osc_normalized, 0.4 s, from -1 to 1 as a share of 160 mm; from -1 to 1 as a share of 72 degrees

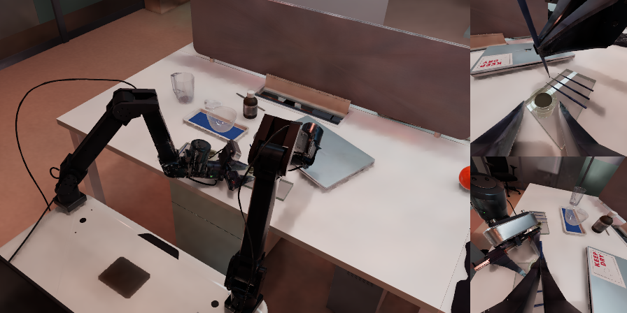R 399 -90 102, 9 91 -41, 99 -3 17, 3. L 390 -68 20, 69 -67 -26, -70 -72 1, 54. Camera -508 -617 940, 65 43 -63, 56 -83 0

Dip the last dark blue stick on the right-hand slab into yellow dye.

[0.000, -0.123, -0.031, -0.148, -0.121, 0.210, 1.00, -0.080, 0.083, 0.138, 0.011, 0.006, -0.005, -0.26]
